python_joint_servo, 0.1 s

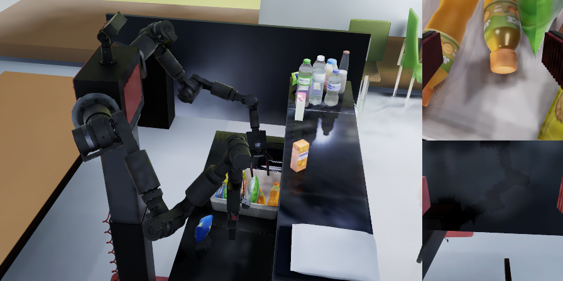R joints -70 61 126 -110 44 141 16, 449 -440 379, 1 1 -100, -4 -100 -1, 86. L joints 55 86 -89 -51 -62 60 77, 546 205 110, 16 -68 -71, -98 -17 -5, 70. Camera 488 -1562 1513, -8 82 -56, 99 10 0
right.servo_j([-1.218, 1.061, 2.198, -1.918, 0.763, 2.463, 0.283])
right.gripper.move(0.086)
left.servo_j([0.956, 1.497, -1.558, -0.884, -1.084, 1.053, 1.340])
left.gripper.move(0.070)

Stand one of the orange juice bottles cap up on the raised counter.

left.servo_j([0.949, 1.500, -1.557, -0.873, -1.084, 1.050, 1.345])
left.gripper.move(0.066)
